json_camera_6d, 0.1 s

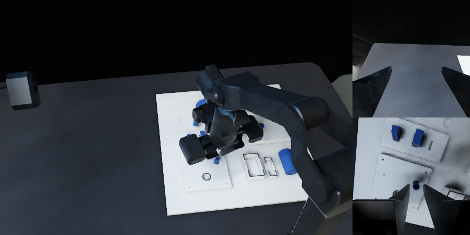R 100 90 775, -3 57 82, 92 -30 24, 24. L -337 -46 602, -12 -16 98, 99 -13 10, 86. Camera 701, -1 -65 -76
{"right": {"position": [0.100, 0.090, 0.775], "rotation": [-0.380, -0.764, 0.521, 0.925, -0.295, 0.240], "gripper": 0.024}, "left": {"position": [-0.337, -0.046, 0.602], "rotation": [-0.113, -0.979, -0.170, 0.986, -0.131, 0.099], "gripper": 0.086}}

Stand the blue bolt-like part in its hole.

{"right": {"position": [0.103, 0.072, 0.756], "rotation": [-0.372, -0.769, 0.520, 0.928, -0.290, 0.234], "gripper": 0.024}, "left": {"position": [-0.337, -0.046, 0.601], "rotation": [-0.113, -0.979, -0.172, 0.986, -0.132, 0.099], "gripper": 0.086}}
